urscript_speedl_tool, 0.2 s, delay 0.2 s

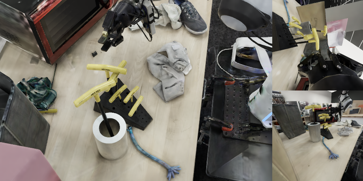R -107 797 640, -44 3 -90, -15 -99 4, 33. Camera 1026, 0 86 51, 100 1 0

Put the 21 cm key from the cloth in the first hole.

speedl(in_tool([0.003, 0.003, -0.004, 0.02, 0.00, 0.01]), a=5)
rq_move(161)
